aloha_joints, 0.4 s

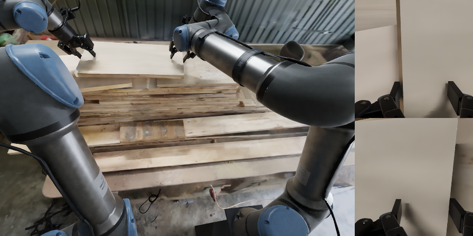R joints -67 -118 -74 -60 103 25, 724 -78 335, 18 33 -93, 2 -94 -33, 62. L joints -69 -120 -68 -81 68 24, 742 342 328, 15 -34 -93, -10 -94 33, 62. Camera 25 43 849, 55 -13 -82, -10 -99 9
[-1.206, -2.103, -1.181, -1.408, 1.190, 0.420, 0.71, -1.175, -2.066, -1.299, -1.042, 1.805, 0.429, 0.71]

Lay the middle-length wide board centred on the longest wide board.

[-1.251, -2.084, -1.212, -1.374, 1.179, 0.371, 0.70, -1.212, -2.055, -1.309, -1.047, 1.827, 0.388, 0.70]
